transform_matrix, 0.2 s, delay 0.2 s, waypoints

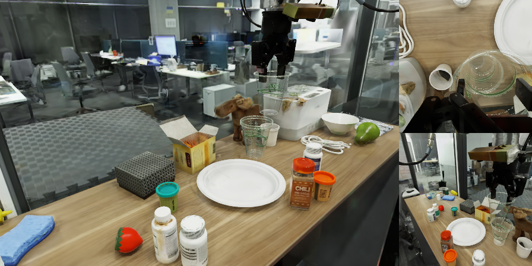R 619 -216 246, 2 0 -100, 24 97 0, 62. Camera 289 432 376, 63 -68 -37, -74 -67 -4
matrix: -0.971 0.236 0.023 0.619 0.236 0.972 -0.001 -0.216 -0.023 0.004 -1.000 0.246; gripper: 0.062

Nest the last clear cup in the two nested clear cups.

matrix: -0.971 0.238 0.000 0.657 0.238 0.971 0.001 -0.217 0.000 0.001 -1.000 0.237
